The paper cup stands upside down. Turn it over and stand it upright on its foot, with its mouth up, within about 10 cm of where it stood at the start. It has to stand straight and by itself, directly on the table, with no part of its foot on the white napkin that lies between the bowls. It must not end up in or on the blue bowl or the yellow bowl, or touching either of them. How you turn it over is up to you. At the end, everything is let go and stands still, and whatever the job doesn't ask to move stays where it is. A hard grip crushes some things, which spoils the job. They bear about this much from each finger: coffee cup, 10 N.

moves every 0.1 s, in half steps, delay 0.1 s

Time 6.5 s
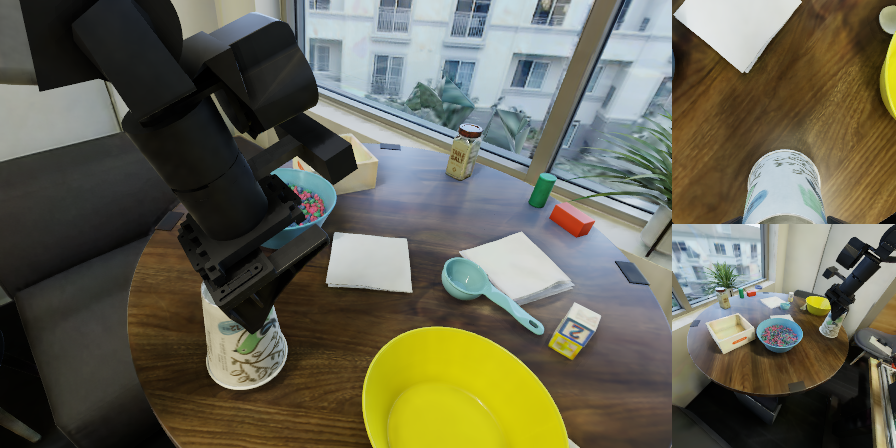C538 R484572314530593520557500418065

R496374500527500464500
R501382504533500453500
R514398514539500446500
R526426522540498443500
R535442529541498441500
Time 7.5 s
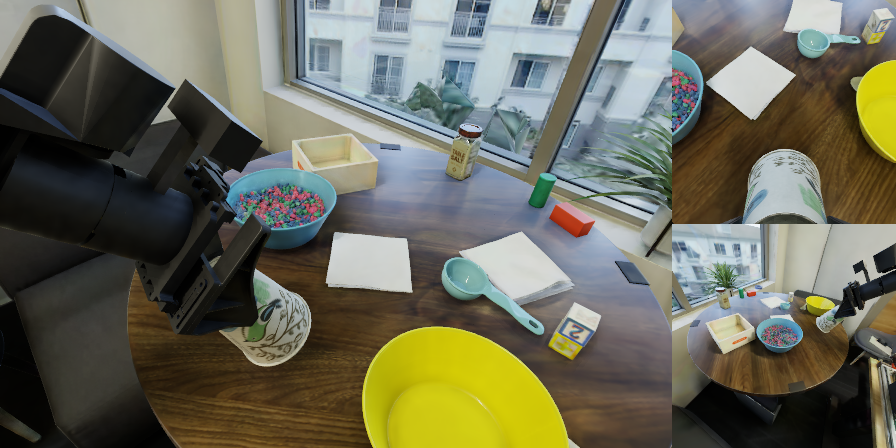C538 R483573314564563543556499417065

R537424533537498447500
R533418530536498449500
R525428525533498453500
R515440518527498459500
R514438518525498465500
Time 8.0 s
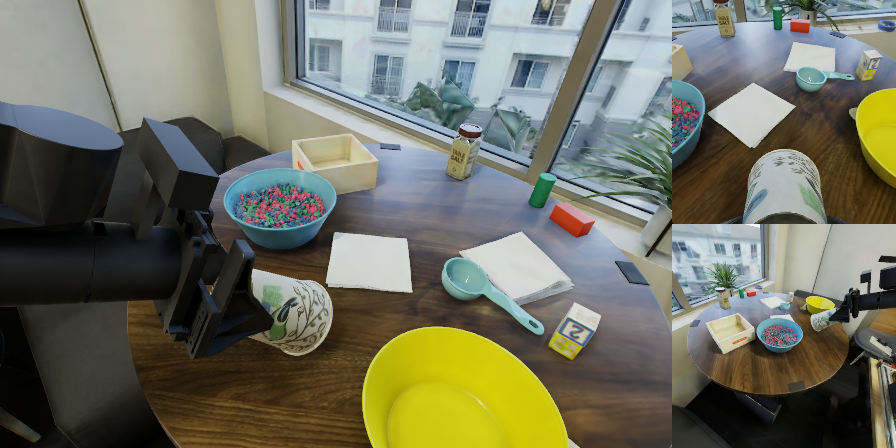C538 R486575316574545550556499417065

R514438518522498468500
R510448515521498470500
R507462512518498474500
R504470511515498479500
R504472511511498485500
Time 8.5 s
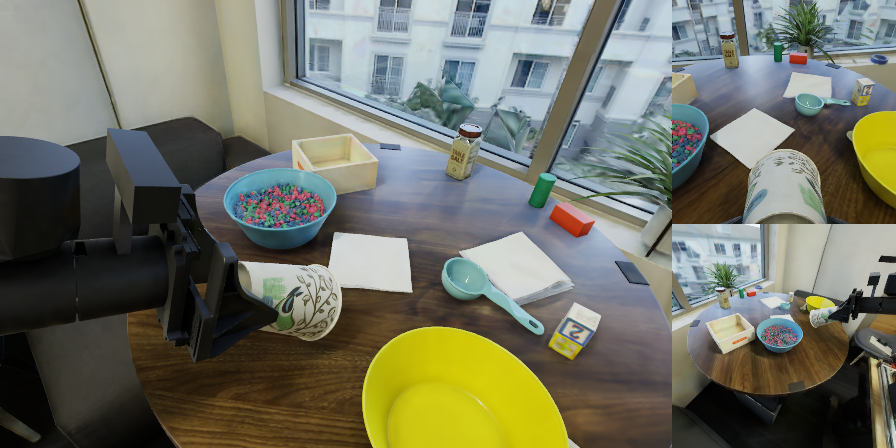C538 R488573317579530553556499417065

R504468511508498488500
R503468512507498491500
R502472510505498491500
R499476509506498493500
R500478506504498494500
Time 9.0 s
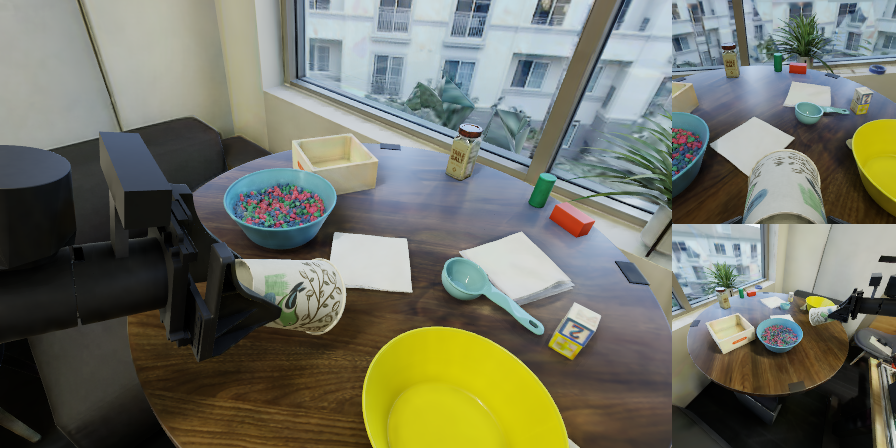C538 R488572317580525554556499417065

R500482504
R499486503
R499488503
R499488503
R499488503
R499488503
R499490503
R499490503
R499492503
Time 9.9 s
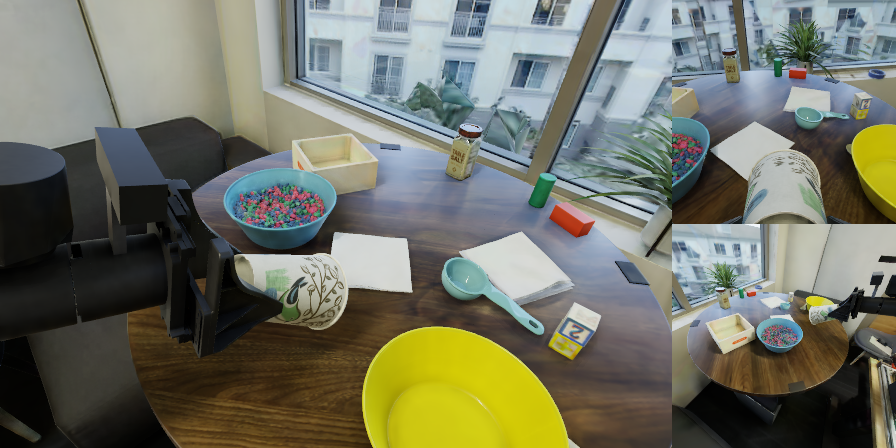C538 R489570317581524554556499417065

R499494503
hold
hold
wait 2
R501528502
R501554502
